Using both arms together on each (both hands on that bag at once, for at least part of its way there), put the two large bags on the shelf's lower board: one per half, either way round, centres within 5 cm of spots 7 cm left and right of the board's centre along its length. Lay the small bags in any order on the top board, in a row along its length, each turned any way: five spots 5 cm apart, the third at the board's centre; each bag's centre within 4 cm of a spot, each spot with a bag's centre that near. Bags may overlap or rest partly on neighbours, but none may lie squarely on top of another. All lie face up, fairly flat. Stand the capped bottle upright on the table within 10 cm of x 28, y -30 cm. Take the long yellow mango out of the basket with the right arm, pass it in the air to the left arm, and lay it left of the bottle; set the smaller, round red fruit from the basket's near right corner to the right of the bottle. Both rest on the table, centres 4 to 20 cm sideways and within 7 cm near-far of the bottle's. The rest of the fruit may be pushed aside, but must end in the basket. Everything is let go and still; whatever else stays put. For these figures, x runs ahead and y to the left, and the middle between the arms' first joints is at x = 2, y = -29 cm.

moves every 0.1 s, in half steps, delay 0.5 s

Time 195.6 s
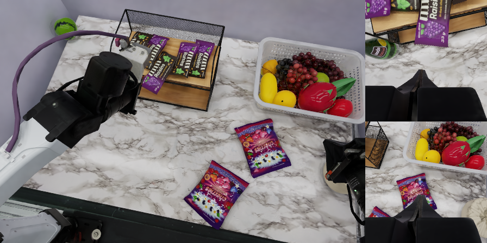C571 R574618284502539592600501498000 L466638321523567570592508462000

L509500535511492494500
L511480533513492493500
L509472533515492493500
L506474529513492495500
L503476528512492498500
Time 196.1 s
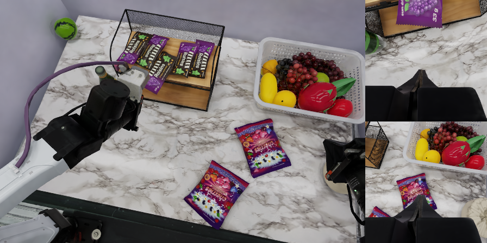C571 R574618284502539592600501498000 L467651317529567569592501460000

L503480524510492498500
L500482520508494498500
L501482516508494498500
L500480512508496498500
L500486508
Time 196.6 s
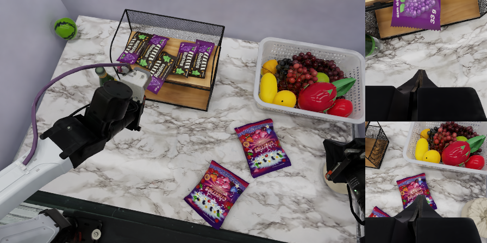C571 R574618284502539592600501498000 L469652318530565569592500460000

L500494502
hold
hold
hold
L507498515
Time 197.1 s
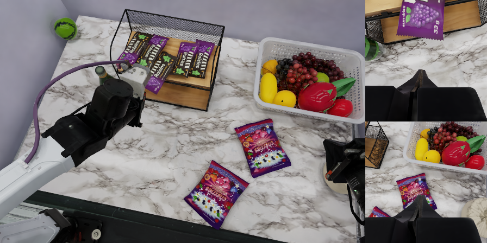C571 R574618284502539592600501498000 L469650320528562573593501463000

L514498532498504500500
L521498545
L518506547496502501500
L515512536
L516510527496504503500
L515508524496506503500
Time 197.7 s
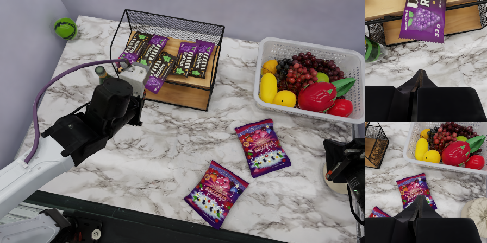C571 R574618284502539592600501498000 L469649322528561574593501464000

L515508524496506503500
L513508522496506503500
L512512520497506505500
L512512520497506505500
L513512522497506505500
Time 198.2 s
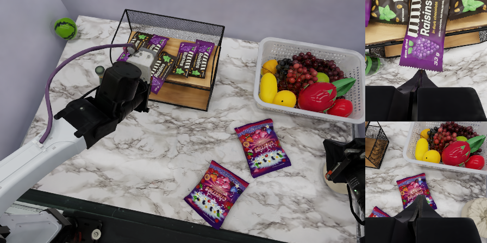C571 R574618284502539592600501498000 L473648330527561574594500465000

L511512522497504505500
L511512522497504505500
L505512513495504505500
L499512506495504505500
L484514479495504505500
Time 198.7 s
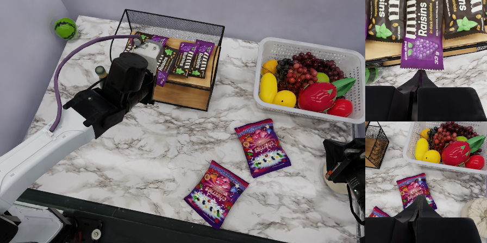C571 R574618284502539592600501498000 L477648336528560575594500465000

L473516456495504505500
L467518437493504505500
L465510425495506505500
L475494446
L484496462
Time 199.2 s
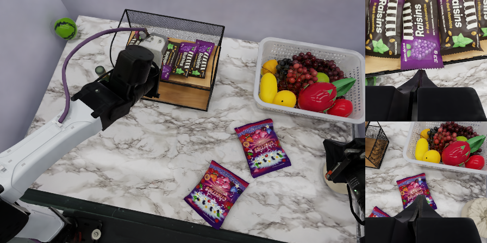C571 R574618284502539592600501498000 L479647340528559575594499465000

L495506473
L495516476495504505500
L495518476495504505500
L495518476495504505500
L496514478496504503500
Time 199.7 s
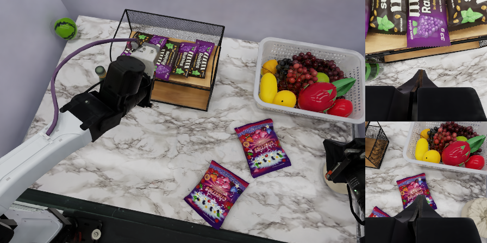C571 R574618284502539592600501498000 L474648333527561575594500465000

L497502484
L498494492
L501494496
hold
L502504500
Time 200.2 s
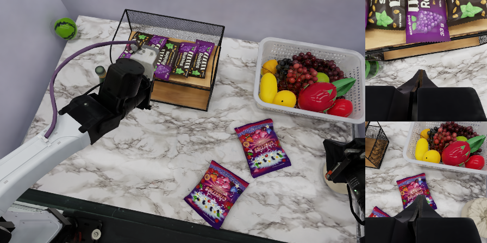C571 R574618284502539592600501498000 L474650331527562574594500465000

L500504500
L500504500
L500504500
hold
hold
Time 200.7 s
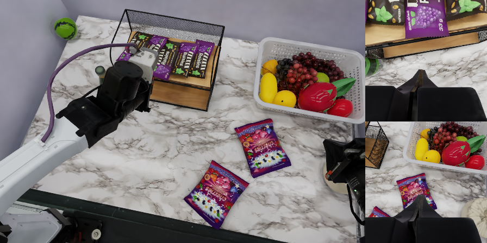C571 R574618284502539592600501498000 L474649330528562574593500464000

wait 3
R499534476486522511500 L520516469480512490540
R496570450472544524500 L542528437459524478540
R466606423460554534500 L558532413445530468540
R442632401453556542500 L567526405437532460516
R426644394450554545500 L569520405432532456512
R424646393448556545500 L571516406431532452505
R424642403449552539500 L573516408429532453500
R422636414452546534500 L570516411428530453500
R440628432464536525500 L568516413428532453500
R458622451473530518500 L566516411426532454500
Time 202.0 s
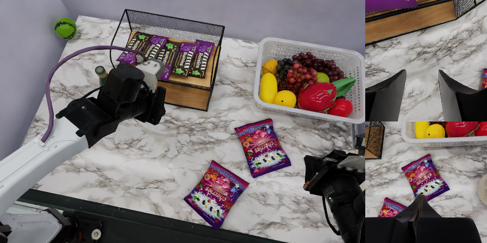C571 R565630276510553584597513481000 L481654318546572553586480453051

R486626468481524508500 L566516411428532453500
R499620484490518502500 L564514414428532453500
R508610488493514497500 L567520417434532454500
R513598485495510495500 L569522425438532455500
R511560494499506496500 L565548426448528463500
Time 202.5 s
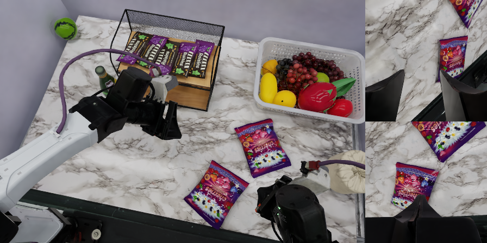C571 R546653261506576565589526461000 L493659301570570512566442452054

R508530500501504496500 L559572427454524472500
R505506505504504497500 L539578441466516484500
R505504505503504495500 L528574456474512491500
R508504498501504496500 L518538476484506493500
R510506498499504494500 L513510491490504492500
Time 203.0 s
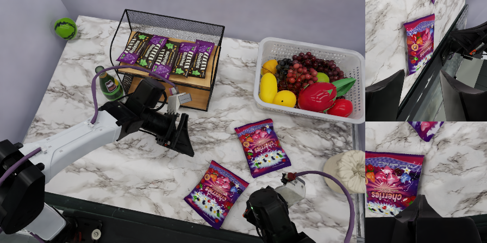C571 R545677255510583555585522452000 L504667288583551476544415471054

R509506496497502495500 L505496495492504491500
R507508495 L503494493493504493500
R505506495 L500496492491504496500
R503504495 L500498492491504496500
R501504496 L498500492491502498500
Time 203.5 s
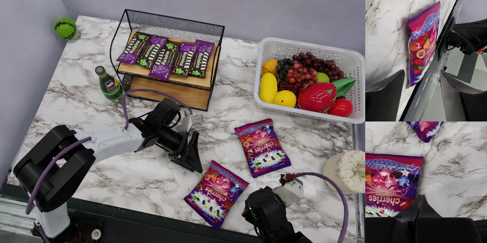C571 R545678256510582557584523452000 L510682279582542463539409482054

R501502496 L499504494494502499500
R501502496 L499504496
R501502496 L498504498
R501502496
R501502496
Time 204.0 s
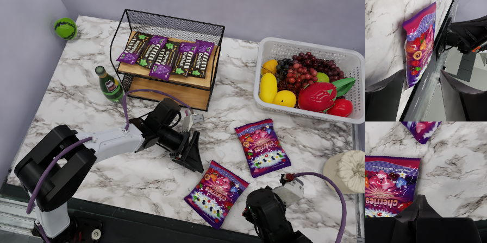C571 R546679256512582556584521451000 L511681279583540461536408483054

R501502496
hold
hold
hold
hold
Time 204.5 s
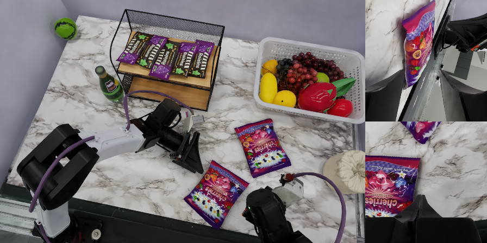C571 R546679256512582556584521451000 L511681278583538460535408485054

hold
R488514513505498503500 L502506502502498500500
R480528524509496504500 L507512503504496499500
R478542525509494504500 L506520501504494499500
R477542527509496504500 L508524500504492499500
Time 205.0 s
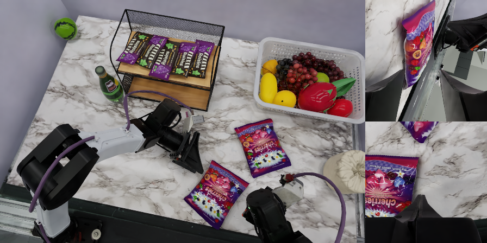C571 R546679255513582555584520450000 L511681278583538460535408485054

R479528527509496504500 L508526500502492502500
R478518525509498504500 L513526504504492501500
R483510520511498506500 L519524502504492501500
R490510510509498506500 L522522500504492501500
R493508507507500505500 L529516494502492502500
R496508501 L535514491505494503500
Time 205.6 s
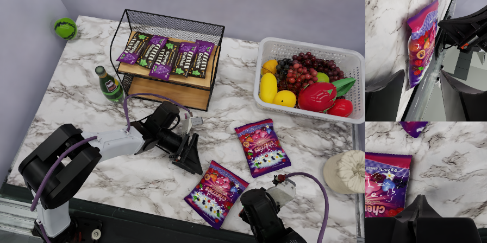C571 R546688254513584552586517451000 L511683277584538461535407486054

R498508500 L539516490503494504500
R498506500 L541516490505494505500
R496506501 L544516493505492505500
R496506501 L546518495505492505500
R494504501 L546518497505494505500
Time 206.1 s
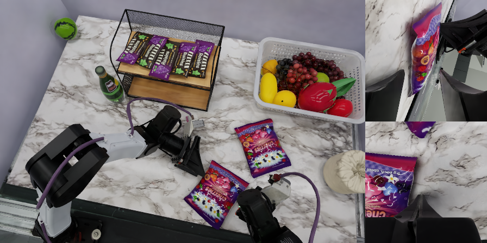C571 R544690256511583555586520453000 L513686276585537462535407488053

R494504501 L546520495505494505500
R494504499 L535520499507494505500
R496504499 L525520503507492505500
R496504499 L518520507507492507460
R496504499 L516520509505492507460
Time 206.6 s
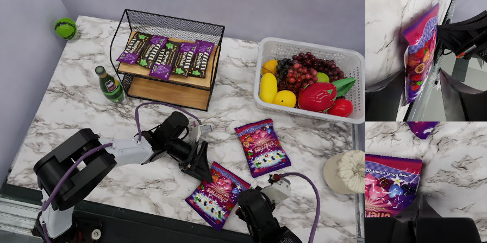C571 R544690256511582556586521453000 L519686271584536460534407488053

R496504499 L514514507505494505460
R495504497 L514504507507496503478
R495504497 L514502507506496501479
R495504497 L514500507506496501480
R495504497 L511500506504496501480
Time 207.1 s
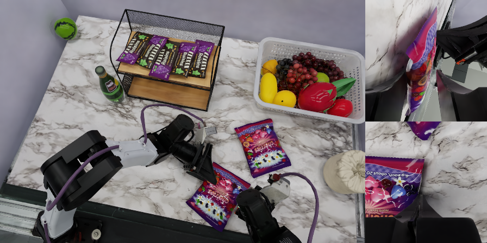C571 R543690257511582557586521454000 L522687270584537461535407488033

R495504497 L509500506
R495504497 L505502505
R493504497 L503502505
R493504495 L503502504
R493504495 L503502504
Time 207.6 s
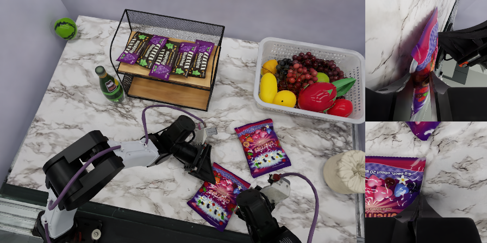C571 R544690257511581557586521453000 L523688270584538461536408488021

R493504495 L503502504
R493504497 L503502504
R493504497 L503502504
R493504495
R493504495
R493504495
R493504495
R493504495
R491504496
R493504495
R505486473487498498500 L484480501
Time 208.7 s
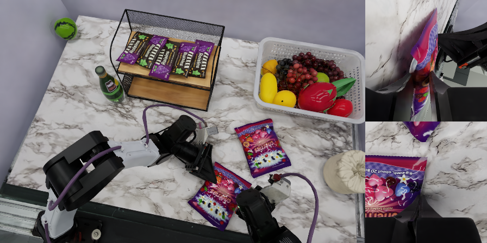C571 R544690257512581557586520453000 L523688271584539463536408487021

R519468449478498494500 L470458502496500501490
R519430449480496494500 L456430517495490495490
R516394458487494496500 L443402532492482489490
R498354498506486501500 L421402544483470487490
R487338519519476502500 L409406563476460480490
R479372527522456496540 L403416568471454477490
R471406528523440491540 L406422561469452476490
R465440529522428486540 L412418558470454473490
R458450537526422485532 L416414558474454471490
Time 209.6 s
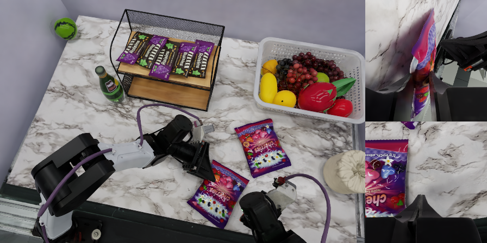C571 R546682251513585551587515453000 L520685273586541470540409489020

R451446552534420487528 L416412559478454470490
R450444559539420490516 L414416558478452472490
R451446561541422490500 L413422556478452474490
R453448562542424488500 L413426554478452474490
R455452562544426485500 L414428552481454475490
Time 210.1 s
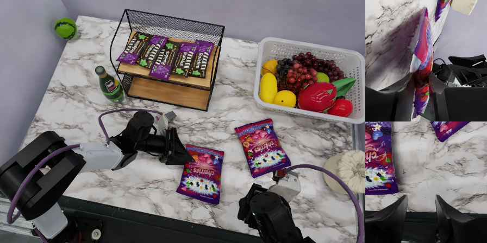C571 R542667254500581559596516478048 L503681287592538499538410521019

R455454560546426485500 L416432547481456475490
R457454560550428484500 L427432535489466478490
R457452560554428483500 L440434524496476478490
R455446560558430484500 L462442505500490482490
R455446562562432486500 L478450492503502485490
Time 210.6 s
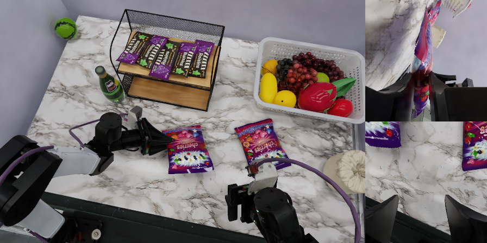C571 R534663260476573564596509525069 L488677301589535530519414547019

R455444560564434485500 L490458482506508487490
R455442560567436487500 L491460477506512487490
R454438558571438486500 L491460477506512487490
R454436558575438487500 L493462475507514486490
R456436554577440487500 L497462476508514488490
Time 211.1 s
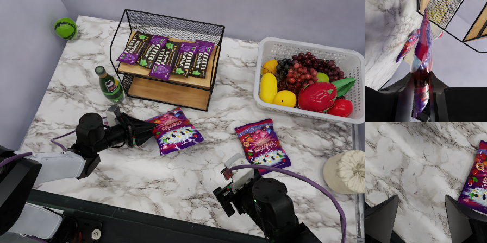C571 R527663267457565562578491563069 L477672310579535550501418557019

R458434553579442488500 L504468477506516491490
R457434549580442490500 L508480478503516493490
R458434547580442490500 L506490480501514494490
R458434543580442490500 L505500485499510496490
R459434541580442490500 L504504491498506498490
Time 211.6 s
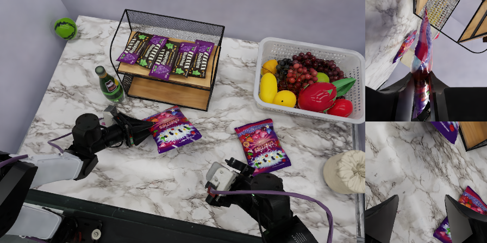C571 R520662273440554560548465580069 L475670310579533552498417556019

R463440540576446491500 L501508496
R467448539571450490500 L500512500
R474454536560460494500 L500512500
R478454535550468496500 L498512502
R485446529541478500500 L498510502
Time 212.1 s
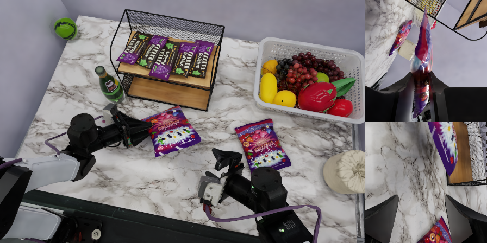C571 R514661280425541552517436575069 L475666308583527548497415553019

R491440524533486504500 L498510502
R494434524528492507500 L498508502
R496436523524494507500 L498506502
R498438523522496506500
R498440523522496506500
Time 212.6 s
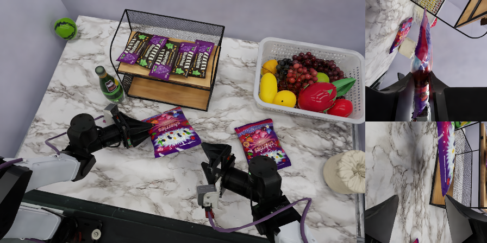C571 R510664284416536541495420560069 L476666308584527547498416554019

R498444521520498506500
R497456515515498505500
R499474506509498502500
R500488502
hold
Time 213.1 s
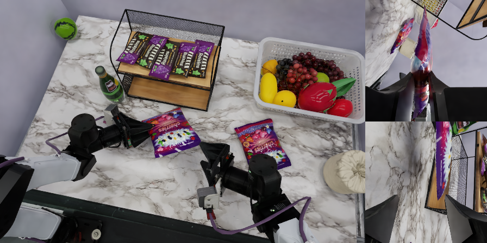C571 R509662285414533540493417555069 L476667307584528547498416554019

R502504498
R500506498
R500506498
R502508498
R502508498
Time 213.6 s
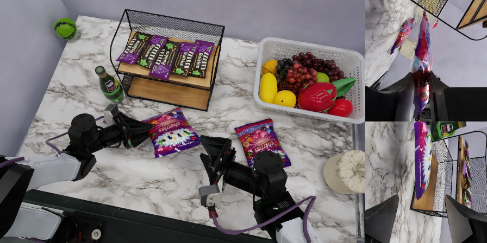C571 R509655287413528541494412547069 L476667308584528547498416554019

R502508498
R500506500
R500506500
R500504500
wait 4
R487502517502504502485
